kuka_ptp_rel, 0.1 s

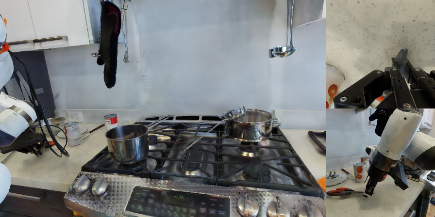R joints 26 5 27 -140 -57 167 46, 470 -313 24, 26 -38 -89, 54 82 -19, 13. Camera -563 1 428, 61 -75 -26, -79 -61 -8

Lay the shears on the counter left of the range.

PTP_REL {A1 0.12, A2 0.00, A3 -0.11, A4 0.01, A5 0.04, A6 0.03, A7 -0.06}
GRIP(0.1)
